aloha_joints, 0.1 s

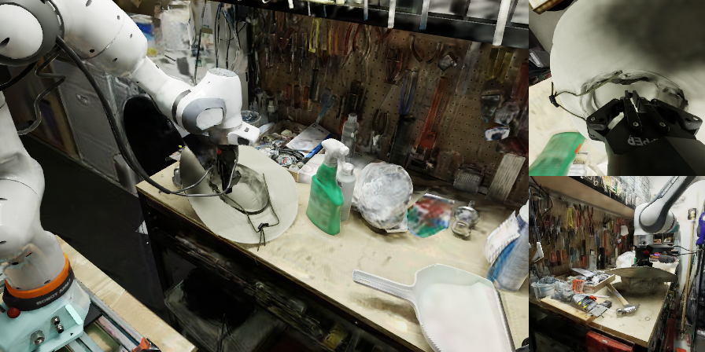R joints -34 2 21 -137 0 140 10, 479 -104 60, -2 3 -100, 39 92 2, 14. Camera -127 -695 693, 65 49 -58, 60 -80 0
[-0.592, 0.034, 0.369, -2.398, -0.002, 2.441, 0.170, 0.16]

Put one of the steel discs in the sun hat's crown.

[-0.594, 0.086, 0.357, -2.407, -0.065, 2.520, 0.224, 0.00]
